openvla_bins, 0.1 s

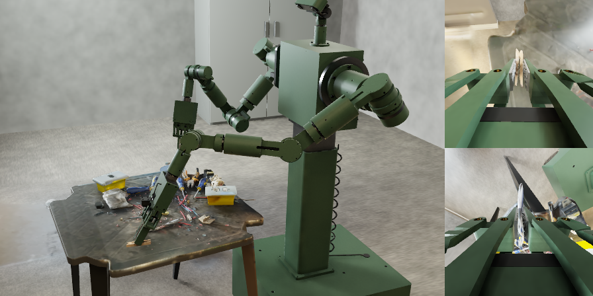R -179 12 2250, -12 99 7, 92 14 -37, 8. L -256 277 1603, -47 87 18, -26 -33 91, 14. Camera 860, 0 -94 -34

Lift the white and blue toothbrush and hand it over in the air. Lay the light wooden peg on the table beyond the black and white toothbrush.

128 128 128 128 128 128 3 128 128 128 128 128 128 24
